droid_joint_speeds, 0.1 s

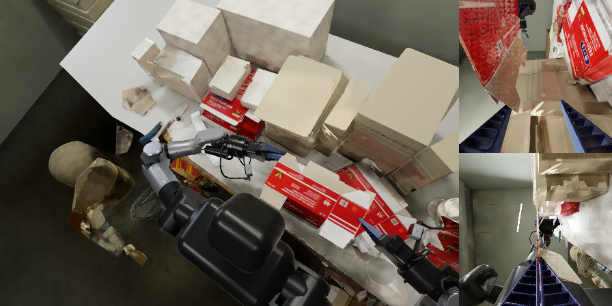R joints 15 -64 -28 -99 -158 83 -84, 277 -271 295, 33 94 -1, 0 -1 -100, 4. L joints -25 73 -36 -117 -4 -31 113, 355 40 240, 22 -98 1, 0 -1 -100, 71. Camera 117 -117 1176, 14 35 -92, 54 -81 -23

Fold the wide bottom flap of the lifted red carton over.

[0.00, 0.00, 0.00, 0.00, 0.00, 0.00, 0.00, 1.00, -0.01, 0.07, 0.04, -0.34, 0.03, 0.30, -0.05, 0.32]
